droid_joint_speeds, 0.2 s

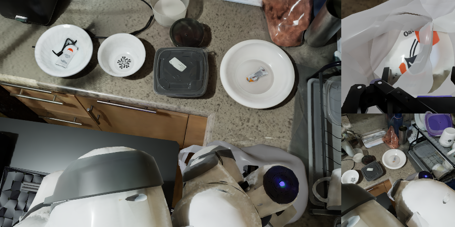R joints -2 13 19 -152 -16 165 31, 146 -387 46, 0 1 -100, 100 0 0, 88. Camera 66 -196 1036, 28 3 -96, 12 -99 0

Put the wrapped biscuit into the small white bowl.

[0.00, 0.00, 0.00, 0.00, 0.02, 0.00, -0.02, 0.00]
